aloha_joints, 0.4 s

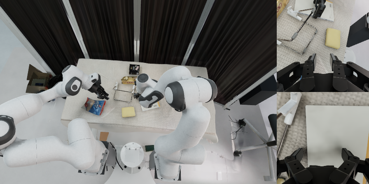R joints -8 23 28 -141 -43 159 -5, 433 -54 19, 8 -4 -100, 32 -95 6, 83. L joints 112 59 -91 -153 30 127 7, 357 207 152, -12 -61 -78, -89 -29 36, 30. Camera -122 -34 1190, 45 1 -89, 7 -100 2
[1.961, 1.034, -1.586, -2.678, 0.531, 2.214, 0.125, 0.36, -0.145, 0.399, 0.488, -2.454, -0.758, 2.782, -0.093, 0.98]

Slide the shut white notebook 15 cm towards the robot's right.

[2.070, 1.071, -1.529, -2.578, 0.427, 2.040, 0.152, 0.35, -0.212, 0.442, 0.489, -2.436, -0.743, 2.822, -0.183, 1.00]
